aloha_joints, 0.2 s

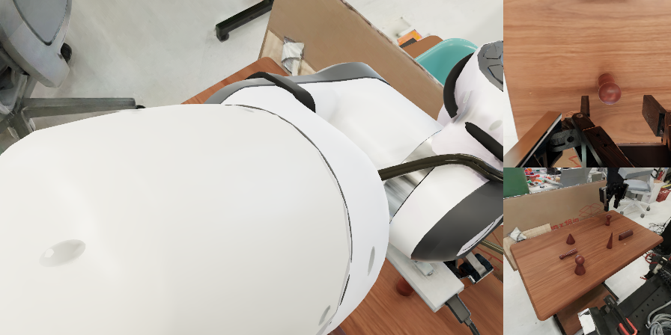R joints -36 41 30 -99 -29 133 7, 656 -117 95, 0 -2 -100, -1 100 -2, 55. Camera 326 -242 769, 30 44 -85, 83 -56 0
[-0.636, 0.717, 0.525, -1.725, -0.500, 2.321, 0.117, 0.63]

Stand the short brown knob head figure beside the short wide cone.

[-0.635, 0.742, 0.526, -1.698, -0.494, 2.317, 0.118, 0.63]
